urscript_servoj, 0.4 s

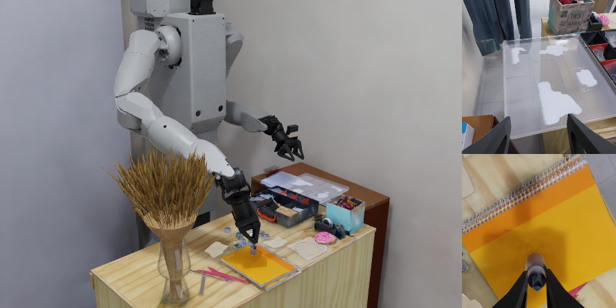R joints -64 -41 80 51 -23 -29 56, 757 -332 99, 17 27 -95, 86 -50 1, 16. L joints -36 11 4 -126 9 26 6, 410 249 123, 89 -13 -44, -14 -99 1, 51. Torso joints -85. Base. Camera 1763 -1297 884, -71 62 -34, 66 75 0
servoj([-1.1215, -0.7122, 1.4010, 0.8854, -0.4049, -0.5045, 0.9722]) # right
rq_move(209) # right
servoj([-0.6263, 0.1863, 0.0720, -2.2001, 0.1530, 0.4588, 0.1012]) # left
rq_move(112) # left
set_torso([-0.085])
set_base([0.000, 0.000, 0.0000])

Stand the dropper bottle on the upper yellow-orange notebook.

servoj([-1.1159, -0.6981, 1.3955, 0.8702, -0.4120, -0.4891, 0.9730]) # right
rq_move(221) # right
rq_move(113) # left
set_base([0.000, 0.000, 0.0004])
